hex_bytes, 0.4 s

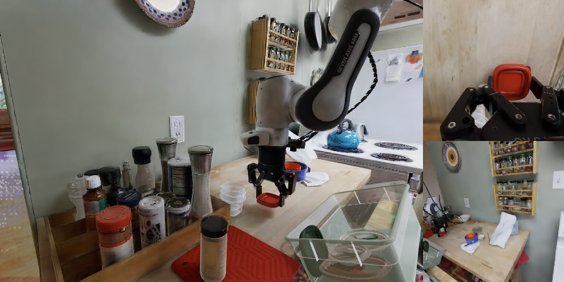R 173 284 536, 3 100 -1, 72 -3 -69, 69. Camera 318, 0 20 98, 100 -1 0

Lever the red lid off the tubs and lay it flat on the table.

7FB7FE8767EE7F280C6EE
